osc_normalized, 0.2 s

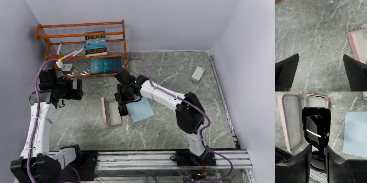R 285 80 118, 25 41 -88, 27 -90 -34, 24. L 297 319 216, 69 -12 -71, -17 -99 0, 91. Camera -135 4 952, 50 -1 -86, -1 -100 1

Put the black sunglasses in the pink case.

[-0.023, 0.076, -0.062, 0.011, 0.008, -0.023, 0.62, 0.000, 0.000, 0.000, 0.000, 0.000, 0.000, -1.00]
